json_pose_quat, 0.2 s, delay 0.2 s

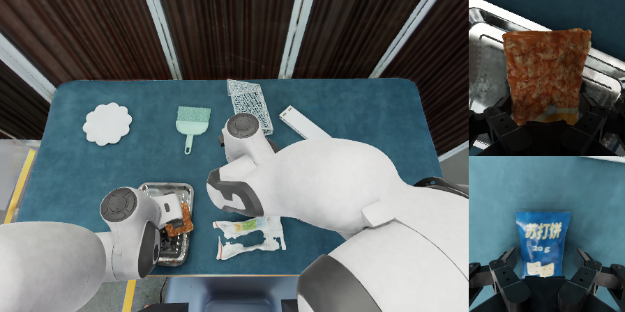R 481 -40 16, -1 -1 -100, 29 -96 1, 76. L 322 204 15, 0 -1 -100, -95 -32 1, 85. Camera 216 -15 849, 36 0 -93, -3 -100 -1
{"right": {"position": [0.481, -0.040, 0.016], "rotation": [0.005, 0.989, 0.146, -0.005], "gripper": 0.076}, "left": {"position": [0.322, 0.204, 0.015], "rotation": [0.004, 0.812, -0.584, 0.001], "gripper": 0.085}}

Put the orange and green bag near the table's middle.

{"right": {"position": [0.480, -0.040, 0.019], "rotation": [0.004, 0.989, 0.146, -0.005]}, "left": {"position": [0.321, 0.203, 0.013], "rotation": [0.002, 0.811, -0.586, -0.001]}}
